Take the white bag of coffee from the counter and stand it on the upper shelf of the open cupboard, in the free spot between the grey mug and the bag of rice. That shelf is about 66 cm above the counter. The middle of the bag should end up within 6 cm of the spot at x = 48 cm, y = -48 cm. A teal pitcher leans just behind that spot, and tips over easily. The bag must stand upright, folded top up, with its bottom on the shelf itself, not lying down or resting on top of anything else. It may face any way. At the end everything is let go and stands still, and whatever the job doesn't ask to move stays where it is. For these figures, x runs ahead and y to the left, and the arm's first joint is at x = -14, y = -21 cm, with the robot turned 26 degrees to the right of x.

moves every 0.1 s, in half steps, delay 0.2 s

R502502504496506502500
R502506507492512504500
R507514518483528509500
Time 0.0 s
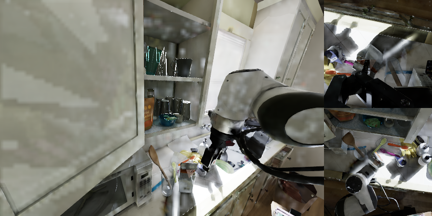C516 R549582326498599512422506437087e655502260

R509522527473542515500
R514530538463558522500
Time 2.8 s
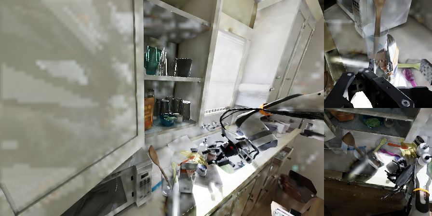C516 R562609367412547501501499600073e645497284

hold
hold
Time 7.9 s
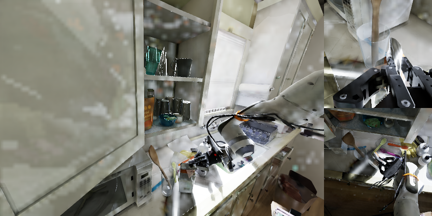C516 R544622368412547504505500600018e628498298

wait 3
R500488500
R500478500
R500444500
R500414500
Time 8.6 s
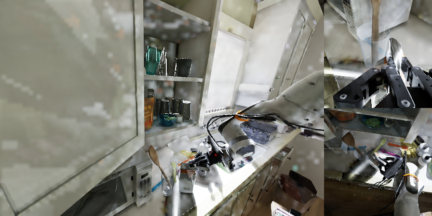C516 R543622368412547505505500600018e629498298

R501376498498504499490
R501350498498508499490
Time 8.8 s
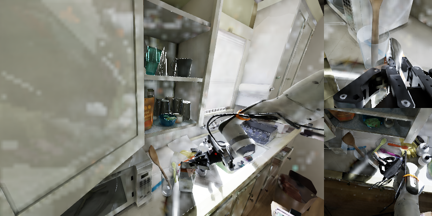C516 R543618368412547504504500600018e632497295

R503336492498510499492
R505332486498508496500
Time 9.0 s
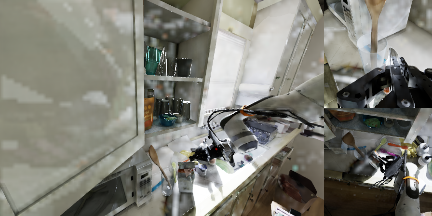C516 R543604370411546506506499600000e639497287

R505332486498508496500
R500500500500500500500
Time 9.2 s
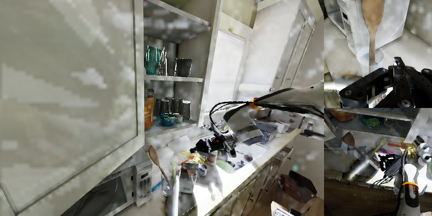C516 R542594370411545507507499600000e645497281

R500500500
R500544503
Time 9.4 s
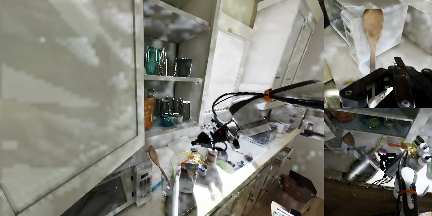C516 R543583368410544508508498600000e651498274

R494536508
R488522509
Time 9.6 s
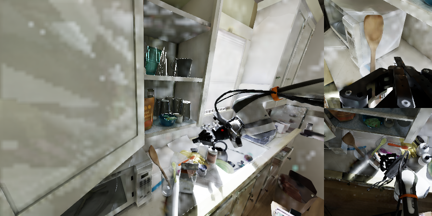C516 R544585368411544508508498600000e652498274

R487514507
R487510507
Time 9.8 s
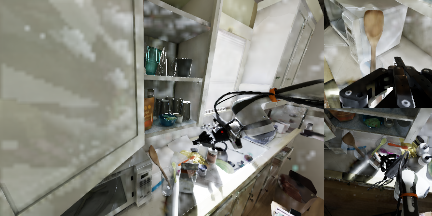C516 R544586368411545508508498600000e651498274

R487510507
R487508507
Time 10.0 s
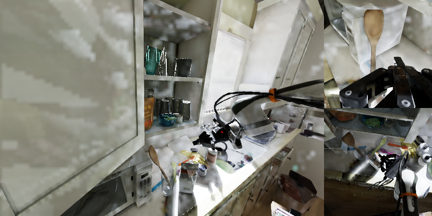C516 R544586368411545508508498600000e651498275

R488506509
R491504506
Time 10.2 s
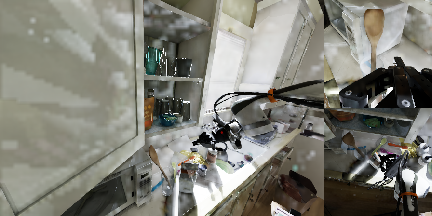C516 R544587369411545507507499600000e650498276

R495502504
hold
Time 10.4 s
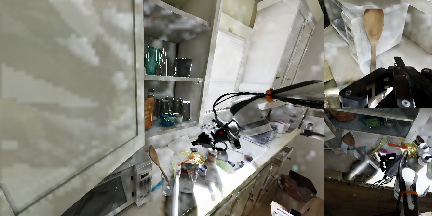C516 R543588369411545507507499600000e649498277

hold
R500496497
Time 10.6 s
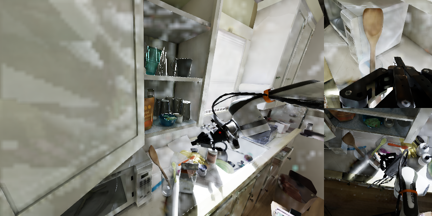C516 R542588370411545507507499600000e648497277

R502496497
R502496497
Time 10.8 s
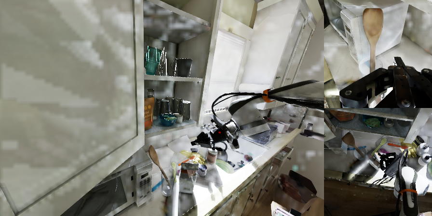C516 R542588369411545507507499600000e648497277

R510504497500500500524
R515512497500500500524
R535534494498500499534
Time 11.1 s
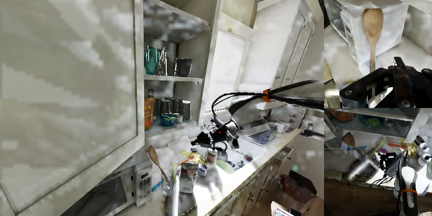C516 R543588370411545507507499600006e648497278

R553554490498498499525
R574580486498498496533
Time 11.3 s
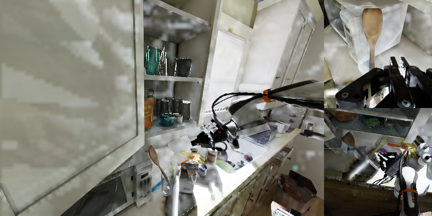C516 R544589370411545507507499600020e649497278

R590596488496496495523
R591596487496496495527
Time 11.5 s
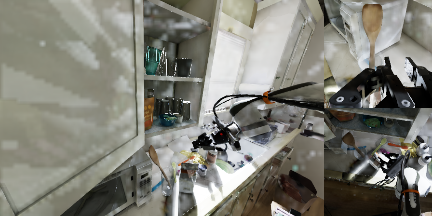C516 R549595369411545507507500600043e649497279

R585592487496494495518
R567572488498494493515
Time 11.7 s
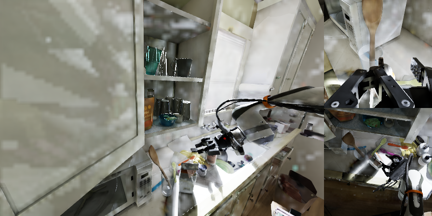C516 R554600369411545507508500600055e649497280

R550554488498494493505
R531534489499494494500
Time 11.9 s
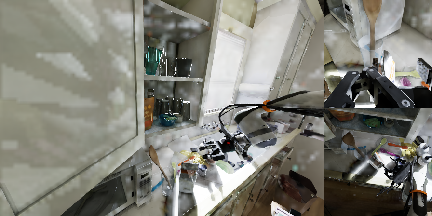C516 R560606369411546506507501600068e647497282

R519520489498494496500
R514512491498494496500
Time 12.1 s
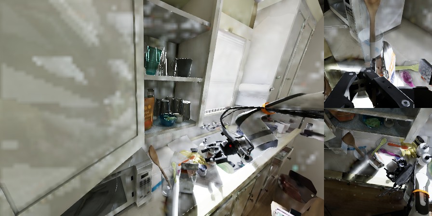C516 R561608369411546506507501600069e647497283

R514510491498496496500
R513508493
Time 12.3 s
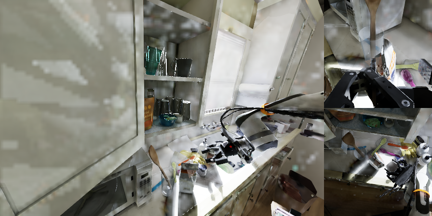C516 R561608368411546505506501600069e646497283

R513508493
R510508493
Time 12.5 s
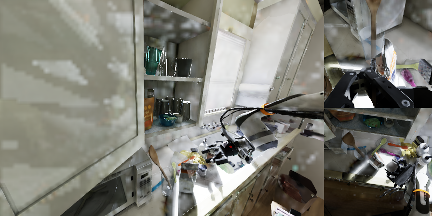C516 R562609368412547505506501600069e646497283

R508506493
R502504494
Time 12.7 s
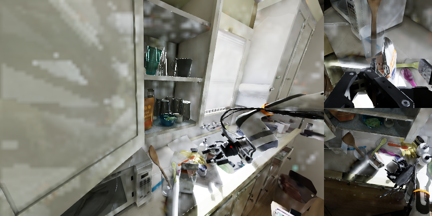C516 R563609368412547504505501600069e646497283

R500502497
hold
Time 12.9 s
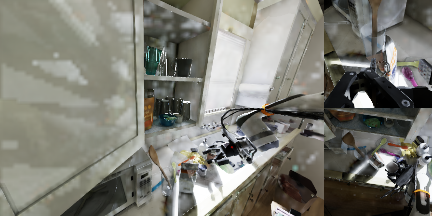C516 R563610368412547504505501600069e646497283

hold
hold
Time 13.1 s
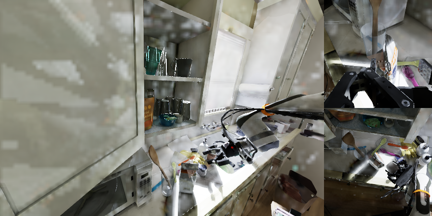C516 R563610368412548504505501600069e646497283

hold
hold
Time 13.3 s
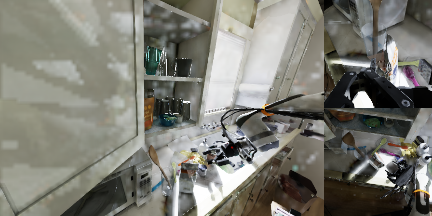C516 R563610367412548503505502600069e646497283

hold
R490506500
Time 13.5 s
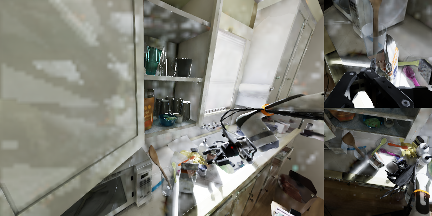C516 R563610367412548503505502600069e646497283

R478512499503504500500
R452530496503506500491
R430546496503510500491
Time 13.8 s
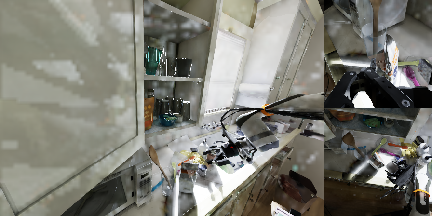C516 R562610367412547503505502600068e646497283

R420562499504508498488
R416572504505506496495
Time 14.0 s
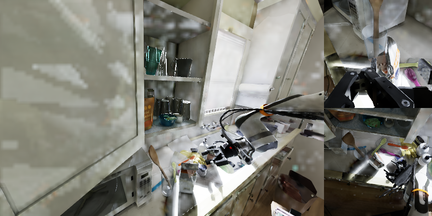C516 R557612366411546505507503600060e643497285

R429566514506504495491
R440560522506504495495
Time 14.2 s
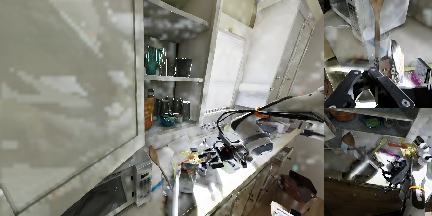C516 R551616364411546505508504600055e638497289

R459546524506504495495
R471532521506504495500
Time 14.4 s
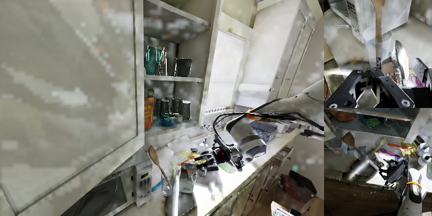C516 R548618364411546505508504600051e635497292

R481520518507502498500
R489512514507502498500
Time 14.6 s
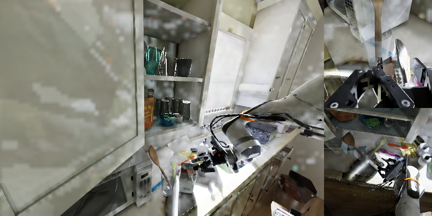C516 R546621365412547505508504600050e632497295

R491508511508504499500
R493506510508504499500
